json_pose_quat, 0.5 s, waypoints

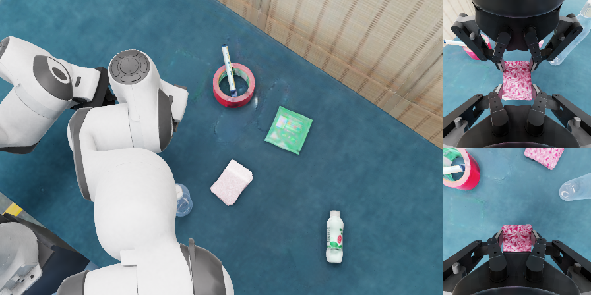R 417 127 119, 1 0 -100, -94 -34 -1, 54. L 398 177 113, 22 -60 -77, -94 -34 0, 54. Camera 184 -212 1374, 21 14 -97, 55 -84 0
{"right": {"position": [0.417, 0.127, 0.119], "rotation": [0.004, -0.820, 0.573, -0.001], "gripper": 0.054}, "left": {"position": [0.398, 0.177, 0.113], "rotation": [0.195, 0.770, -0.539, 0.279], "gripper": 0.054}}

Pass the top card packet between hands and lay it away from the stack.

{"right": {"position": [0.417, 0.126, 0.118], "rotation": [0.002, -0.819, 0.574, 0.002], "gripper": 0.085}, "left": {"position": [0.399, 0.177, 0.113], "rotation": [0.199, 0.769, -0.539, 0.281], "gripper": 0.014}}
